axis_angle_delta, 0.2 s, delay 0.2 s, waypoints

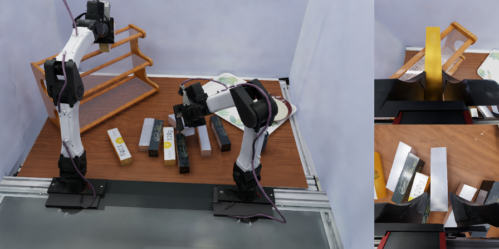R 294 -68 67, 52 43 -74, 49 -86 -15, 66. L 535 276 327, 88 6 -47, 7 -100 -1, 33. Camera -719 -123 1005, 74 3 -67, 5 -100 1

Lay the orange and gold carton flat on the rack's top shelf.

right position: 0.0 0.0 0.0; rotation: -0.36 -0.23 -0.90 0.4; gripper: 6.6
left position: 0.2 0.7 -0.4; rotation: -0.17 -0.88 0.45 1.1; gripper: 0.0
